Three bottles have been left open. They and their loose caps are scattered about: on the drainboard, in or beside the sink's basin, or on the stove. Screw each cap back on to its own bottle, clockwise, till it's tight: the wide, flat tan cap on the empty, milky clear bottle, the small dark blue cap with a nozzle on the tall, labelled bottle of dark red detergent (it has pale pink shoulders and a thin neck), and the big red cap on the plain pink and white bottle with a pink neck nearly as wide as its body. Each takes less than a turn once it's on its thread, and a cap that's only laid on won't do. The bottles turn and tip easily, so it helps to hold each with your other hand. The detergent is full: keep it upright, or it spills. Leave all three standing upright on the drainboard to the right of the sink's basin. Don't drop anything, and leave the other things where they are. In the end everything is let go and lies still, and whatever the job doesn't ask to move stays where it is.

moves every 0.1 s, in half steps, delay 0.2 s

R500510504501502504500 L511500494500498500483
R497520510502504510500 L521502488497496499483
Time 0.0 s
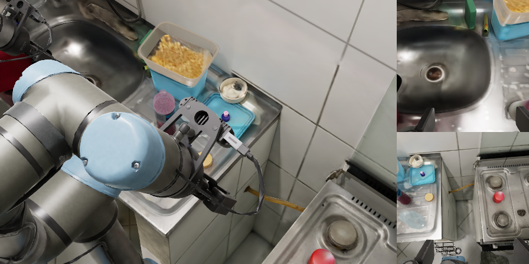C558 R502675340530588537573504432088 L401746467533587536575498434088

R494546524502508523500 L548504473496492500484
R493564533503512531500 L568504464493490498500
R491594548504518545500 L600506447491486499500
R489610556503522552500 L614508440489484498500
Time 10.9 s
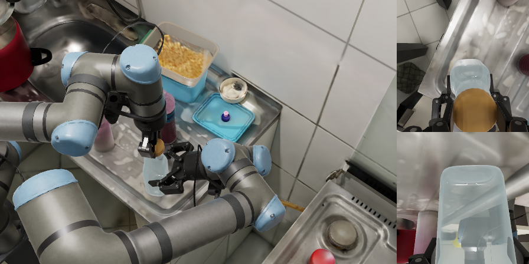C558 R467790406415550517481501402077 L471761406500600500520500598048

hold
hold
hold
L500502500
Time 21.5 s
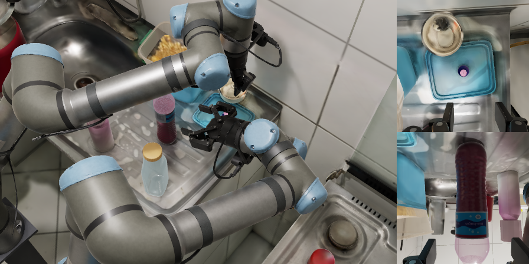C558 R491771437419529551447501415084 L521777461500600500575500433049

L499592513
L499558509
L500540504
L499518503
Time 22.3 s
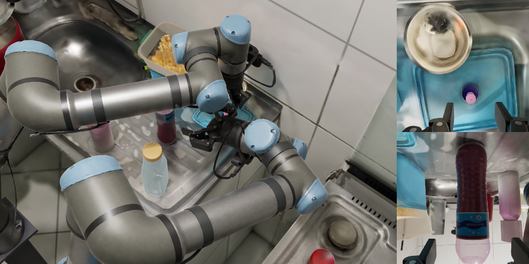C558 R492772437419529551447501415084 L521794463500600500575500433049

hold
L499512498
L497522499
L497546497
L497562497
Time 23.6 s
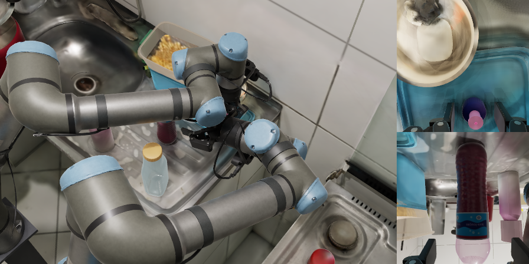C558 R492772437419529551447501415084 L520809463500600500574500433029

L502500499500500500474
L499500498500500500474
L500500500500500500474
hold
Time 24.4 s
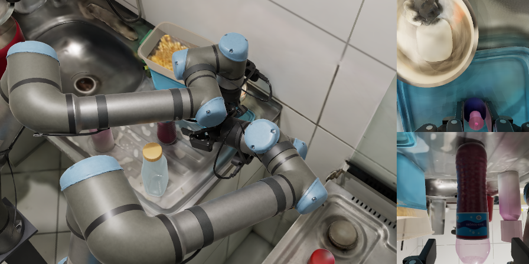C558 R492772437419529551447501415084 L520809463500600500574500433026

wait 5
R491502504 L499492498
R479506508 L499484498
R457512521 L499458496
R440516529 L499436496
R427520538 L496406491
R428522540 L496390489
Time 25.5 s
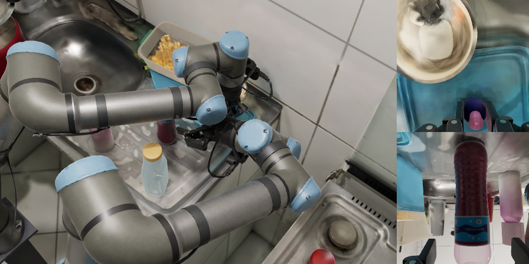C558 R485774440419529551447501415084 L520804462500600500574500433026

R437518537 L496368482
R449516530 L496362482
R470508518 L488362479
R483504511 L480368480
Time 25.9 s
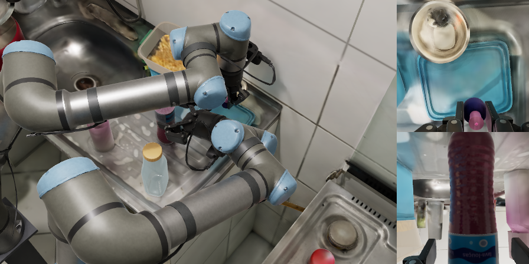C558 R473778447419529551447501415084 L519779459500600500574500433026

R494498502500500500460 L457386476
R496498501500500500460 L440396476
R499498498500500500460 L410418472
R500498500500500500460 L393432472
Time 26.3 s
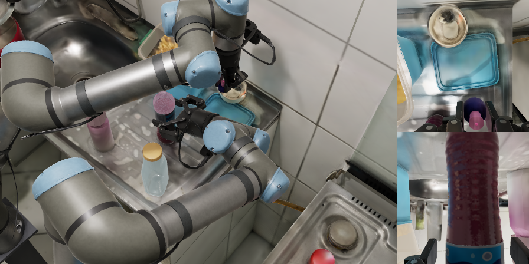C558 R471779448419529551447500415061 L511758455500600500574500433026

R500498500500500500460 L377444468
R500498500500500500460 L377448468
R500498500500500500460 L380458460
L387464455
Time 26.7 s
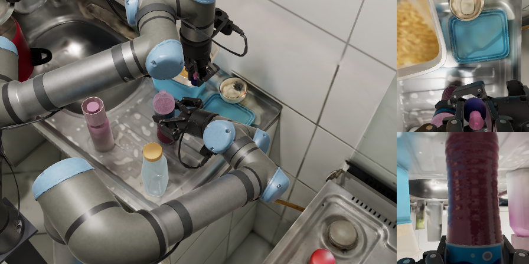C558 R471779448419529551447500415057 L492749450500600500574500433026

L410474453
L426480457
L454490468
L468494478
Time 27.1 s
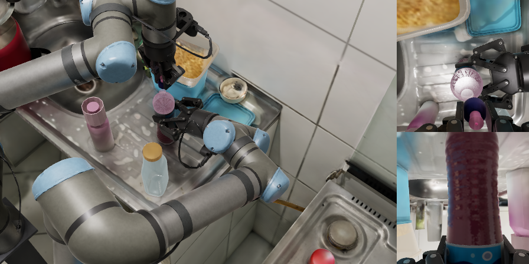C558 R471779448419529551447500415057 L474744442500600500574500433026

L488498490
L494498496
hold
hold
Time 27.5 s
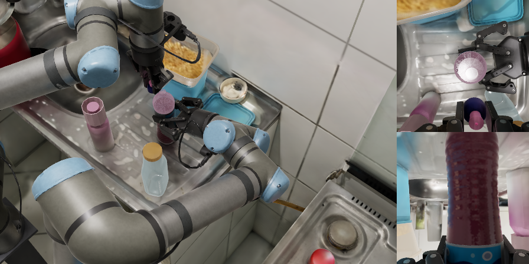C558 R471779448419529551447500415057 L470744440500600500574500433026

L504504505
L510510509
L521522522
L528530530
L526534529
L519532523
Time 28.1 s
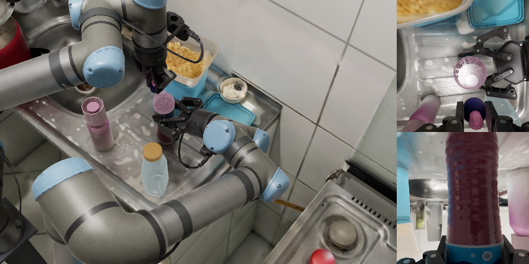C558 R471779448419529551447500415057 L474748444500600500575500433026

L509524512
L504518505
L500510500
L500504500
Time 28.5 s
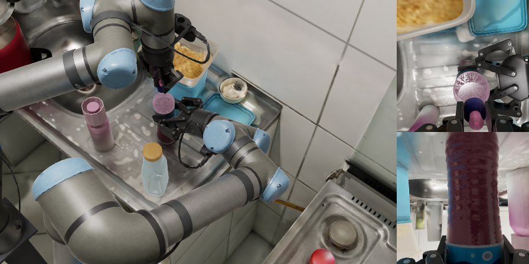C558 R471779448419529551447500415057 L476752446500600500575500433026

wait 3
L500502500
L500504500
L500508500
L500508500
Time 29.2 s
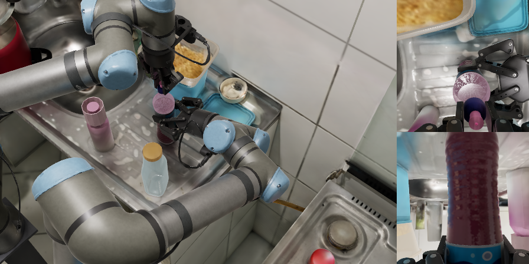C558 R471779448419529551447500415057 L476752446500600500575500433026

L500510500
L500510500
L500510500
L500508500
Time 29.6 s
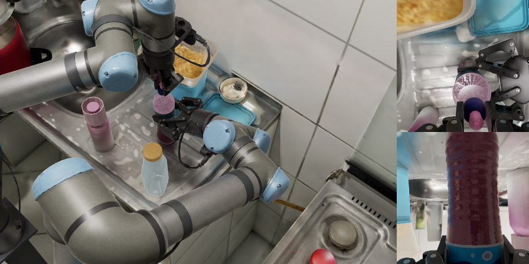C558 R471779448419529551447500415057 L476754446500600500575500433026

L500508500
L500508500
L500510500
L500512500
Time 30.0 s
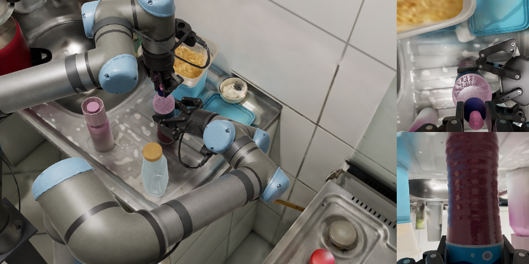C558 R471779448419529551447500415057 L476755446500600500574500433026

L500500500
L500500500500500500490
hold
hold
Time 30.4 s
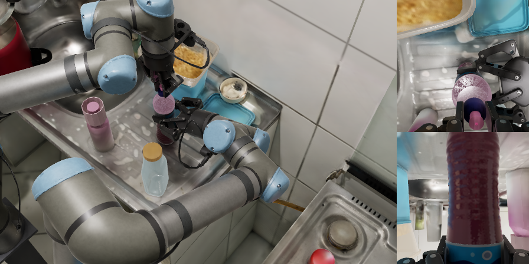C558 R471779448419529551447500415057 L476755446500600500574500433026

hold
hold
L500502500500516500490
L500502500500530500490
L500504500500540500490
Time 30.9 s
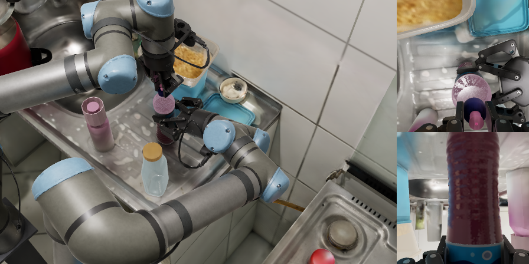C558 R471779448419529551447500415057 L476755446501600500573499432026

L500504500500540500490
L500504500500542500490
L500504500500542500490
L500504500502540499490
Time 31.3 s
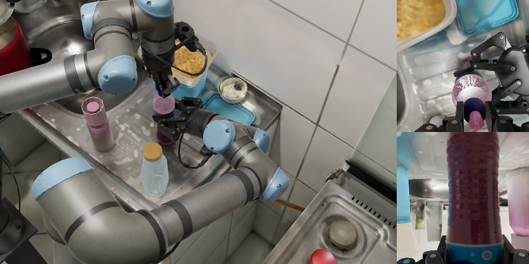C558 R471779448419529551447500415057 L476755446501600500553499415026

L500504500503540501490
L499504498501540502490
L500504500501542502490
L500504500500542500490
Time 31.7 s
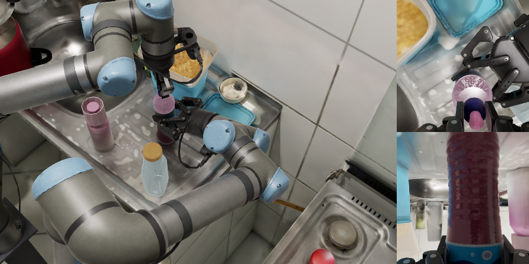C558 R471779448419529551447500415057 L476756446501600500529500404026

L500506500500540500490
L500504500500540500490
L500504500500540500490
L500504500500542500490
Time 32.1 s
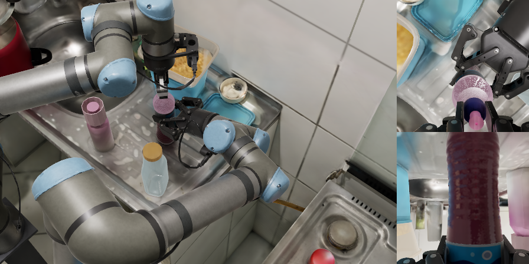C558 R471779448419529551447500415057 L476756446501600500504500400026

L500506500500540500490
L500506500500540500490
L500506500501540502490
L500506500501542502490
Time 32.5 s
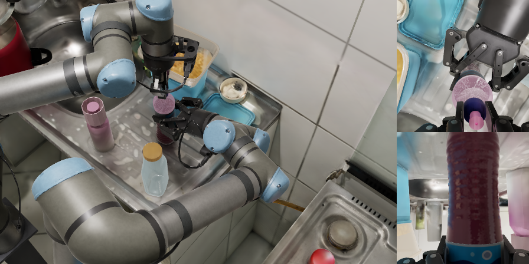C558 R471779448419529551447500415057 L476756446502600500475500403026

L498506501501542502490
L498506501500542500490
L498506501500540500490
L500506500501540502490
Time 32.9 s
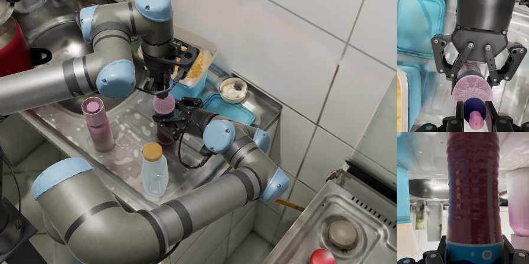C558 R471779448419529551447500415057 L476756446502600500453501412026

L500506500501540502490
L500506500501542502490
L500506500501542502490
L500506500501540502490
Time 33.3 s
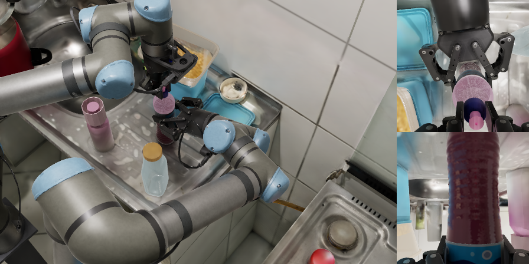C558 R471779448419529551447500415057 L476757446501600500429501429026

L500506500501540502490
L500508500500540500490
L500500500500500500490
L500500500500500500490
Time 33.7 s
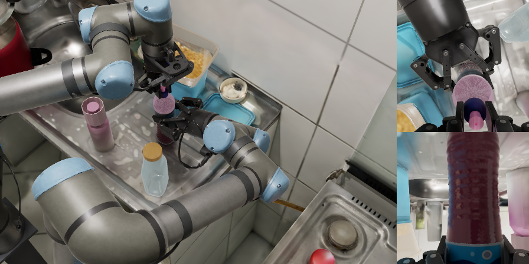C558 R471779448419529551447500415057 L476757446501600500415501448026

L500498500
L500498500500512500490
hold
hold
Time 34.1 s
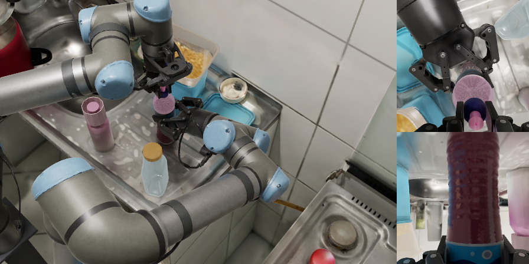C558 R471779448419529551447500415057 L476757446501600500415501447026

L500498500500510500490
L500498500500522500490
L500500500500526500490
L502500499500520500490
L502500499500514500490
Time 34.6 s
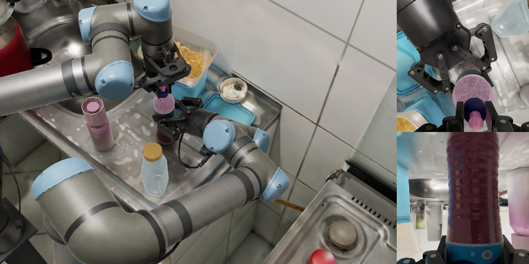C558 R471779448419529551447500415057 L476756446501600500410501457026

L501500502500510500490
L501500502500506500490
hold
hold
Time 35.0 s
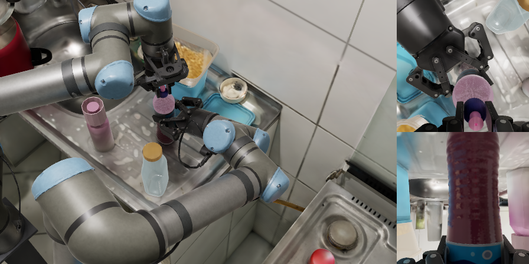C558 R471779448419529551447500415057 L476756446501600500407501462026

hold
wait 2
L500500500502500499526
L500500500502500499526
R499500498500500500526 L500488500502500499526
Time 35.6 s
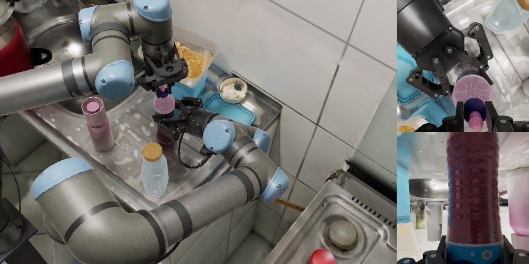C558 R471779448419529551447500415057 L476756446501600500407501462030

R502498499500500500526 L500478500500500500519
R512496493500500500526 L494466502499504498507
R521492488500500500518 L489464504499510496500
R541488474499500498505 L472468511496526491534
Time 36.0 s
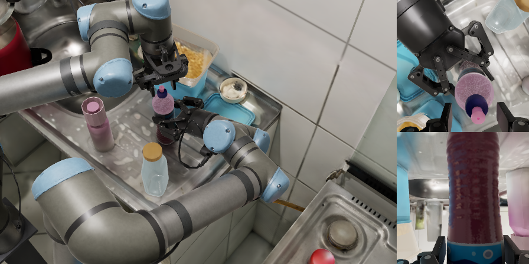C558 R472778448419529551447500415077 L476753446501600501407501463052

R553484465 L460474517496538484534
R573488451497500493500 L440502527498554477534
R582496441494500489500 L429524533498564473521
R595510428489500483500 L418542537501574468509
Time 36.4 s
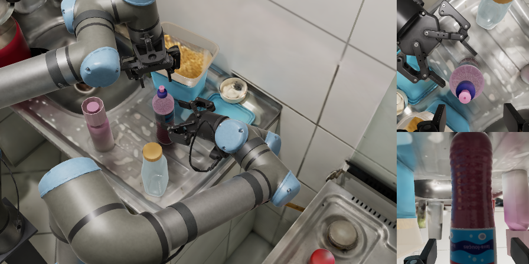C558 R481776442419530550447501415083 L470749449510599497402509484078

R599518422487500477500 L417544540504576464500
R603532416484500470500 L414546539509574462500
R605540411483498466500 L414546539512574463500
R606544408480498465500 L414548539516572462500
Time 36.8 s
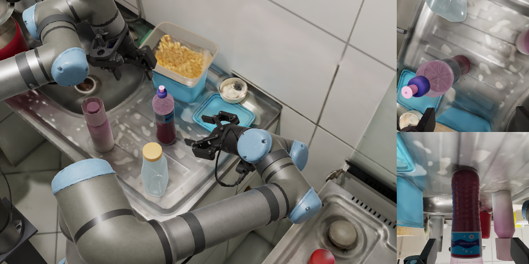C558 R501780426426548546448502415083 L453758457530595489412532536087

R606544408480498465500 L416548538517572461500
R606544408480500465500 L417546536522570457500
R606544408480498465500 L416544532524568457500
R606544408480498465500 L417540519528566455500
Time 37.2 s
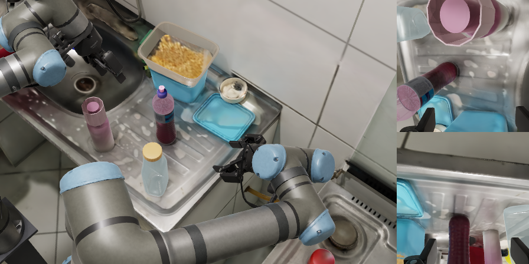C558 R521789409438569538449502414083 L437766464547586482448544574087

R606544408480498465500 L420534504531564456500
R606544408481498467500 L429530478534560453500
R605544409481498467500 L437528458535556451500
R606546408481498467500 L449530434536552448500
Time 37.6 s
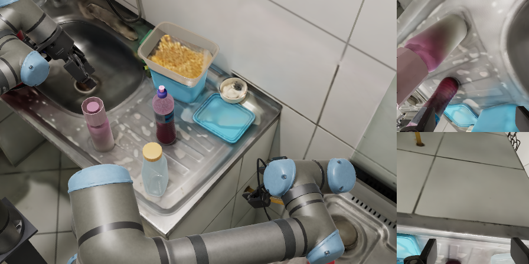C558 R538796394453583529451503413083 L424772465560576476489537592087

R606546408478498465500 L456532425537548445500
R606546407478498465500 L470532426531538452500
R606546407478498465500 L477528434524530457500
R603546410481498467500 L486520452517520472500
